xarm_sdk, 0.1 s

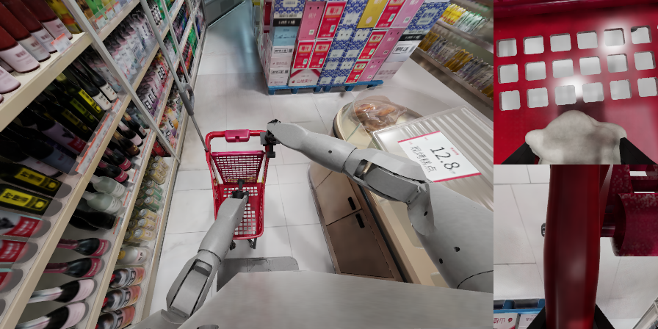R 740 -71 708, 39 1 -92, 0 100 2, 24. L 529 93 434, 40 -4 -92, -9 -100 1, 53. Base. Camera 157 60 1414, 53 -1 -85, -3 -100 -1
right.set_servo_cartesian([740.2, -71.1, 707.7, 179.0, 22.8, 179.5])
right.set_gripper_position(228)
left.set_servo_cartesian([528.9, 93.2, 434.1, 179.6, -23.6, -4.8])
left.set_gripper_position(505)
base.move(0.0, 0.0, 0.0)

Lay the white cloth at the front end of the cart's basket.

right.set_gripper_position(132)
left.set_servo_cartesian([531.5, 95.4, 435.9, 179.6, -23.7, -4.7])
left.set_gripper_position(451)
